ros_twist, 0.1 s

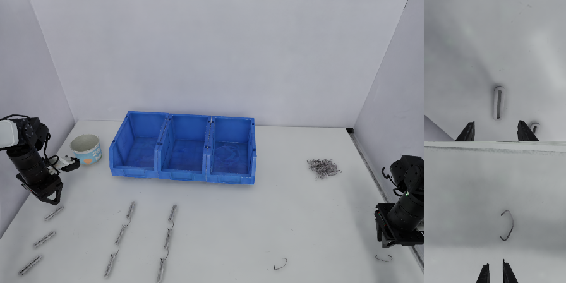R 259 -431 60, 1 3 -100, -100 -4 -1, 14. L 366 457 60, 4 0 -100, -55 -84 -2, 42. Camera -133 0 706, 76 1 -65, 2 -100 2

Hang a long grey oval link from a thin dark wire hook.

right_twist: {linear: {x: -0.007, y: -0.003, z: -0.028}, angular: {x: 0.00, y: 0.00, z: 0.00}}
right_gripper: {position: 0.015}
left_twist: {linear: {x: 0.000, y: 0.000, z: 0.000}, angular: {x: 0.00, y: 0.00, z: 0.00}}
left_gripper: {position: 0.042}
